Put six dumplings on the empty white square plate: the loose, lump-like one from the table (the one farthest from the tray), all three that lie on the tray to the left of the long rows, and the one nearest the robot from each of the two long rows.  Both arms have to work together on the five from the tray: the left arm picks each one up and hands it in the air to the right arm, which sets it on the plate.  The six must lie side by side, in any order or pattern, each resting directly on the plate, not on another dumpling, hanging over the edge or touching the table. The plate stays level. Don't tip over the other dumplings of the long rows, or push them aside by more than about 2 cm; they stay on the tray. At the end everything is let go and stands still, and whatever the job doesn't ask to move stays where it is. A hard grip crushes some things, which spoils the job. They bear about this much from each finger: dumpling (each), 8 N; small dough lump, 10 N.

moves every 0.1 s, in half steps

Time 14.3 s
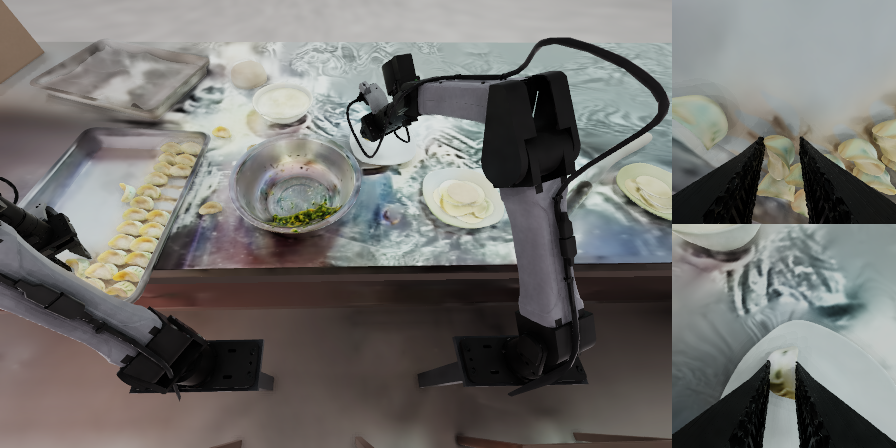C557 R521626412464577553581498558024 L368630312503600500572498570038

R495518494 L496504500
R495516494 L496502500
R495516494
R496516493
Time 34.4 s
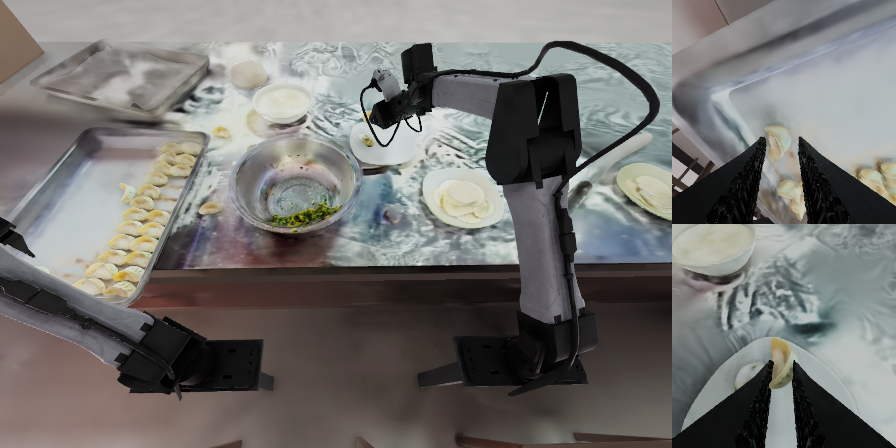C557 R527621421457570557579499561021 L347625309501600501540498591036

R504532500 L504540491
R504530500 L504536491
R504530500 L504536491
R505534497 L506536490
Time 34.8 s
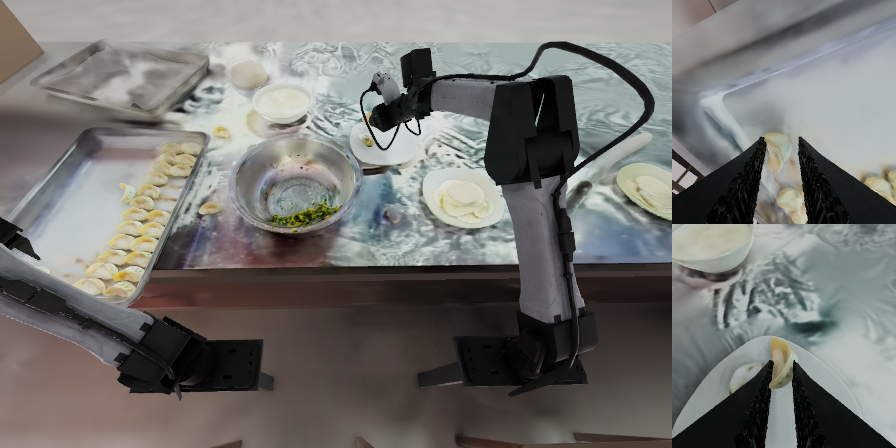C557 R527623421457570558579498561021 L346628309501600501540498591036

R505532497 L506534490
R504526495 L508528489
R505522497 L508522489
R505518497 L508518489
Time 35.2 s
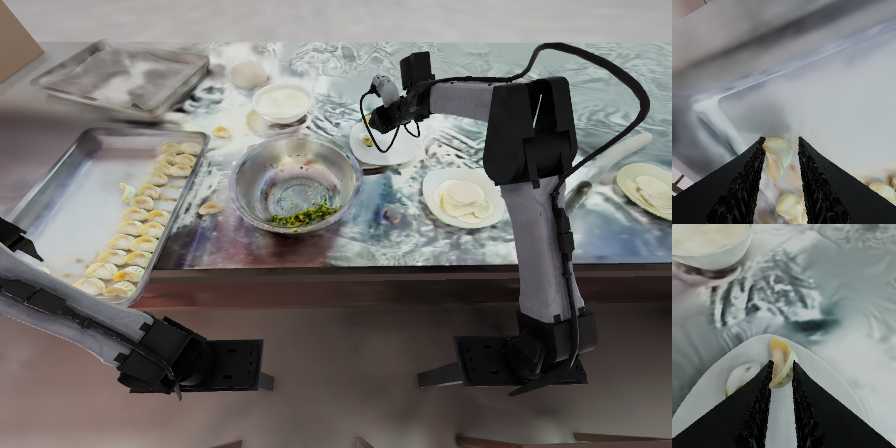C557 R527624422457570558579498561021 L346629309501600502541498591036

R506518495 L510518488
R506520495 L510518488
R504518495 L509516491
R504508498 L506510495
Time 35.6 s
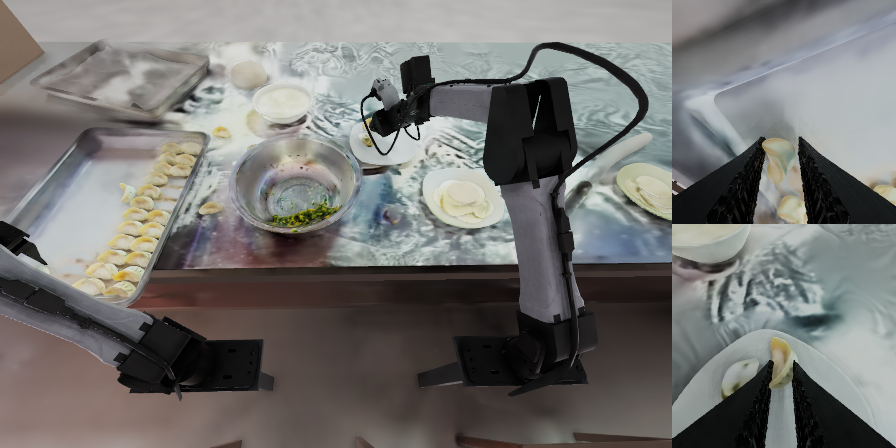C557 R527627421457570557579499561021 L347631308503600501540498592036

L503504496
hold
hold
hold
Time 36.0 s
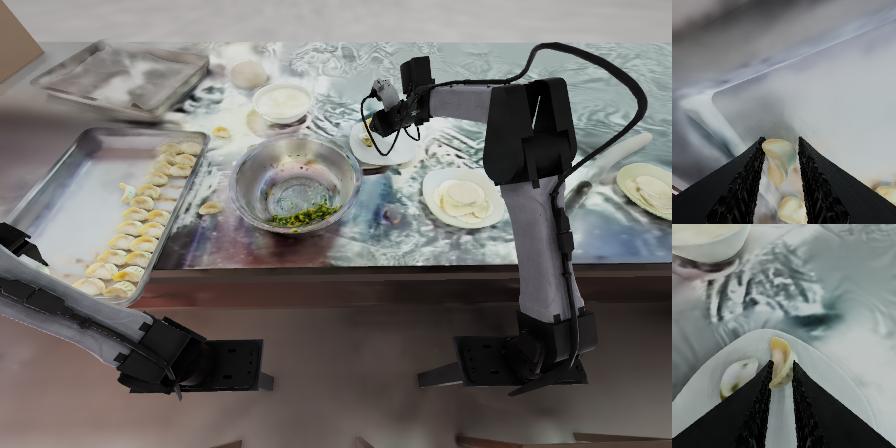C557 R527627421457570557579499561021 L347632307503600501540498592036

R500498500500500500522 L500500500498500501495
R500498500500500500522 L500502500498500501495
R500498500500500500512 L500502500498500501495
L500502500500500500495
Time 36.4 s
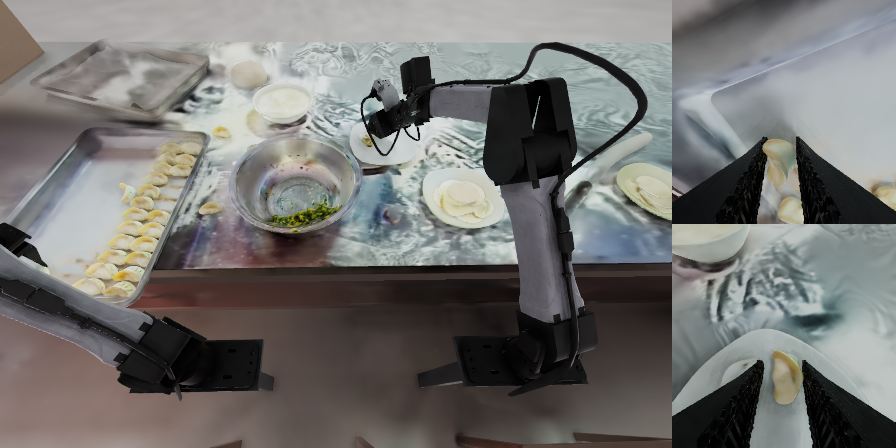C557 R527627421457570557579499561042 L347632307503600501540498592030

R500468500 L501502502500500500495
R500438500 L501500502500500500495
R500412500 L500500500500500500495
R499380503 L500500500500500500495
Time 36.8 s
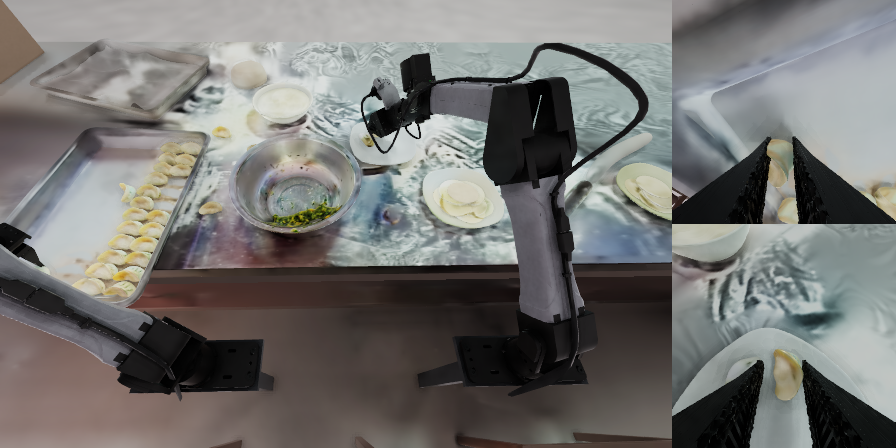C557 R527625421458572555579499561042 L347632307503600501540498592023

R499358503 L501500502500500500495
R499352498 L501500502500500500495
R488354477504498503500
R478358458506496503500
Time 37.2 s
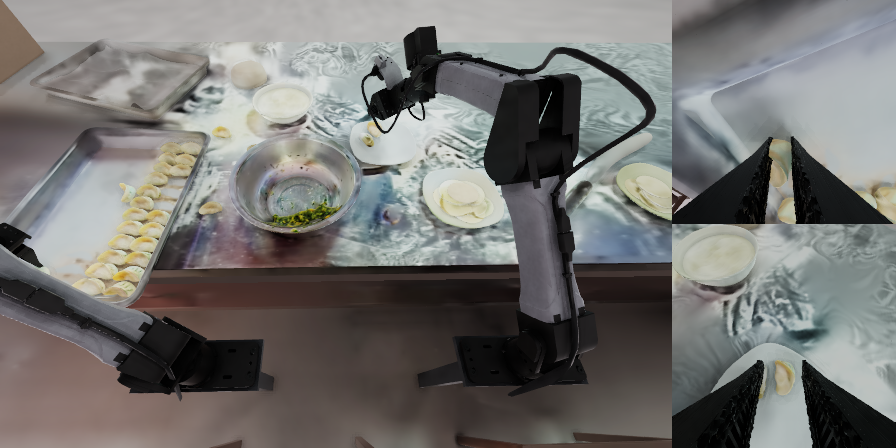C557 R527613422457571556579499561042 L347632307503600501540498592020

R468368444507494505500
R458386434509494509500 L500470500
R441410422510492511500 L500440500
R429430417509490513500 L500412500
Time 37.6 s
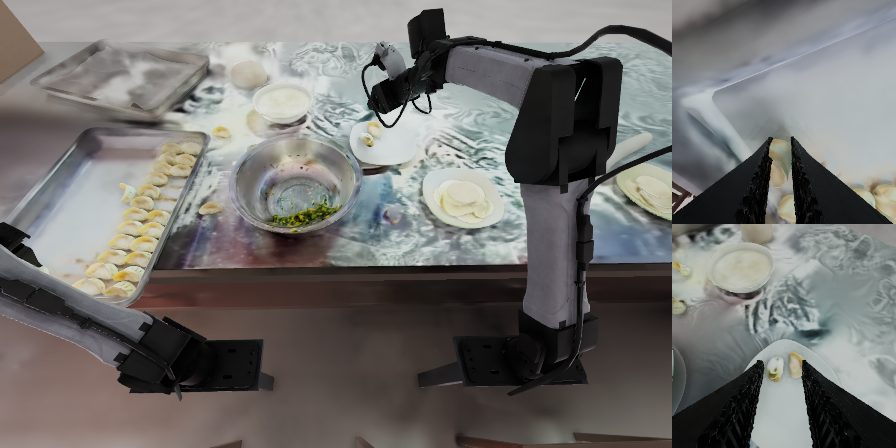C557 R524604412455571555577500564042 L347630307503600500540498592020

R438432442514492513500 L498410501
R440424450517494516500 L510398502501500502500
R443418451520494517500 L523390501
R438416438520494517500 L528372501502500504500
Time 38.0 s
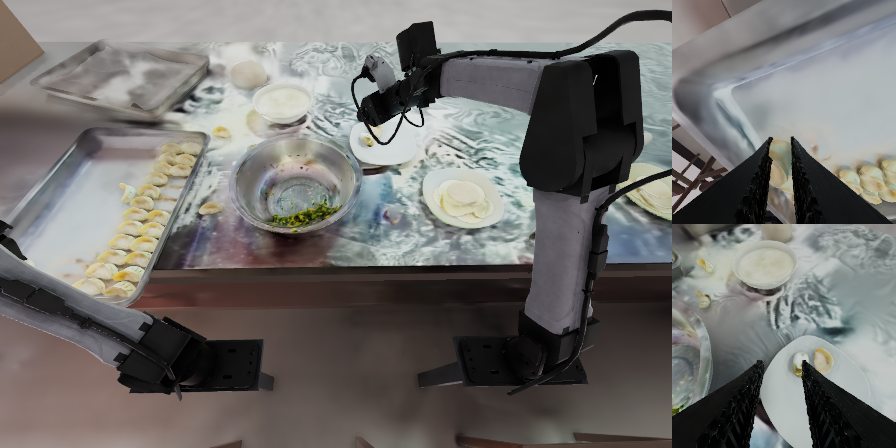C557 R517605403451569553574502567042 L347623307505600500540498592020

R444414453520494517500 L521378500502500508500
R438414451520494517500 L542384512502500508500
R440418450521494518500 L565396520
R439426435518494518500 L584402526
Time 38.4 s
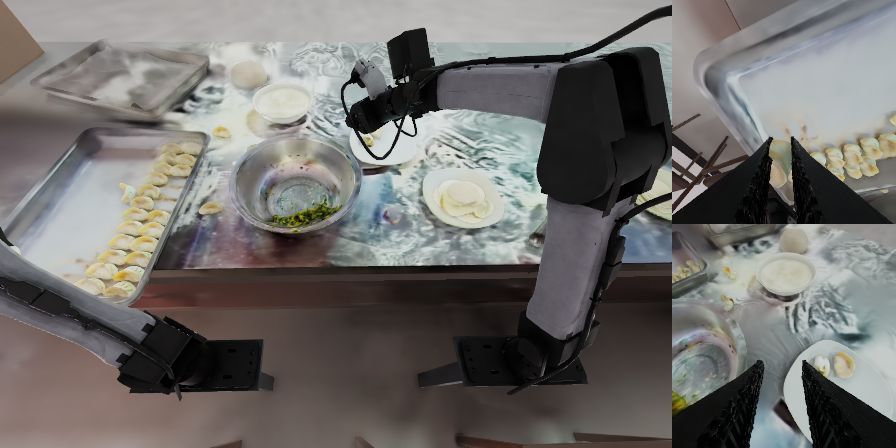C557 R509602394445565553571502570042 L351611310503600501541498591020

R447426451517496516500 L573420518
R446422454520496517500 L579438513501498502500
R448422453521498518500 L586454513
R445428439518496518500 L598458519
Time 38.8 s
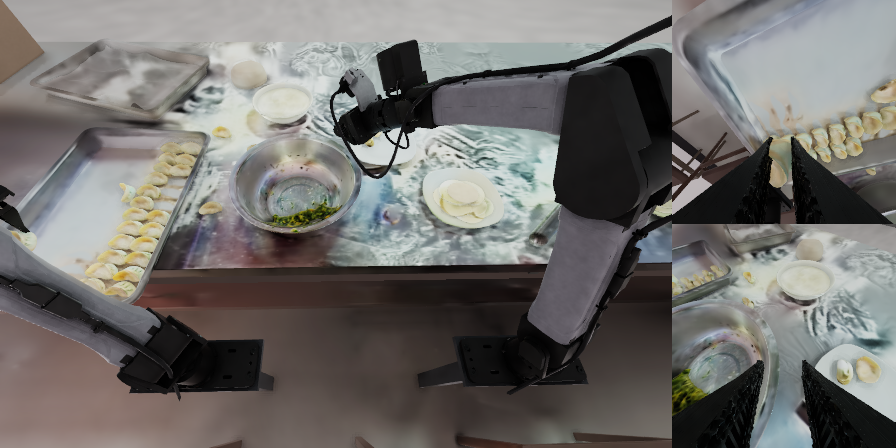C557 R502601385440561552567503574042 L362607313504600500543499590020

R450426452517498516500 L576456521
R451422454520500517500 L572452521503496505500
R453424454520502517500 L576456519503494505500
R451430442520500517500 L591460522502494504500
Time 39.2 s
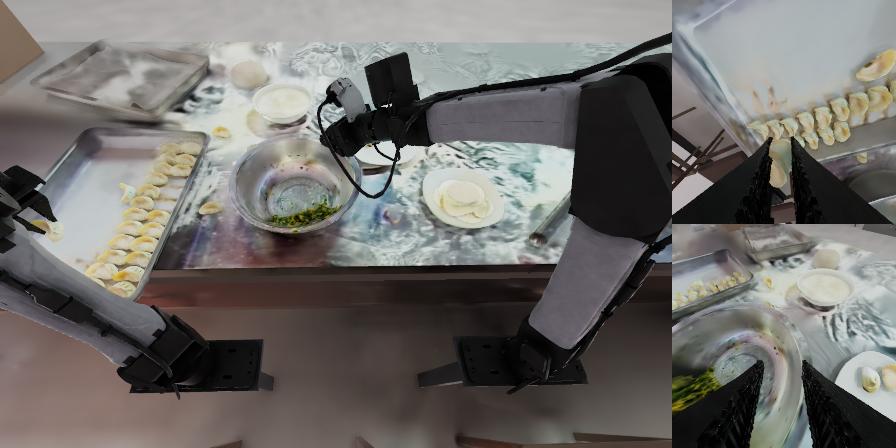C557 R494599375434556550563504578042 L374605318504600499544499590020

R457430457517502516500 L575460517503496505500
R457428457518502518500 L574460515505494504500
R457428457518504518500 L575462515505492504500
R452430444518502518500 L589464519504494503500
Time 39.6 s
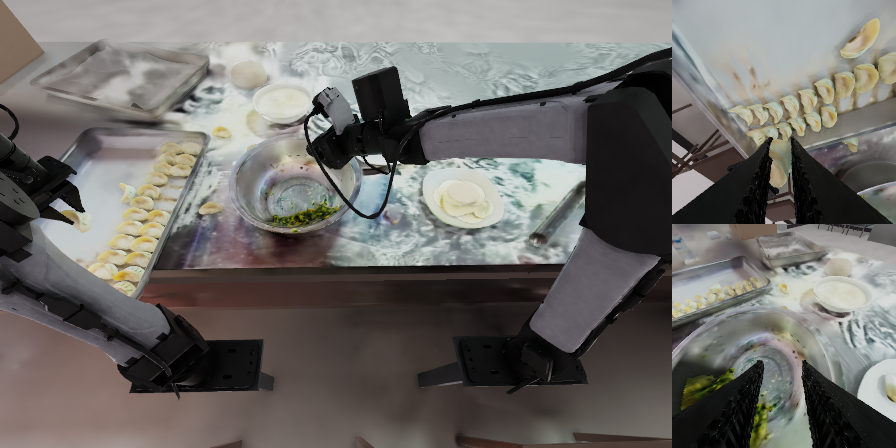C557 R487599367430553549559504580042 L385603322504600499545499589020

R458430454518502518500 L575464517505496504500
R459428456518504518500 L574462515504494503500
R462428457519504519500 L577464514504492503500
R454428447519504519500 L592464515501492502500
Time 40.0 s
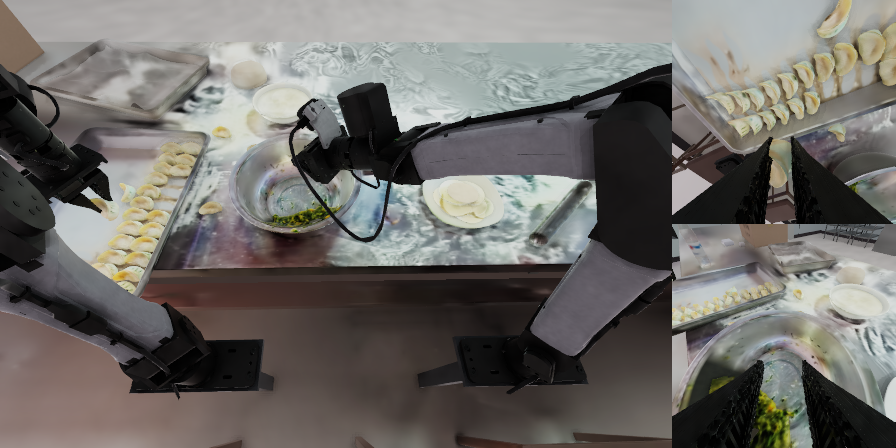C557 R480598358427548548556503583042 L396601328503600500547499588020

R461428455516504518500 L579466508501494502500
R462426457517504520500 L577466505501492502500
R462426457517504520500 L579468504501490502500
R456428446517504520500 L590466507500492500500
